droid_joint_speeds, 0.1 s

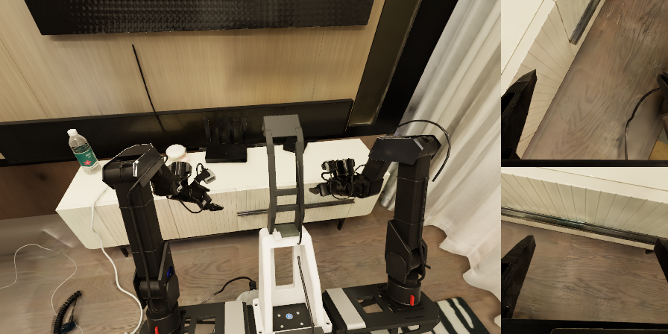R joints 17 89 -23 -51 -9 -3, 373 -240 354, 73 15 -67, 21 -98 1, 101. L joints -13 86 -38 -18 -27 46, 338 200 371, 37 -62 -69, -87 -50 -1, 100. Camera -294 131 1066, 75 -8 -65, -11 -99 0

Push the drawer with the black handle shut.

done
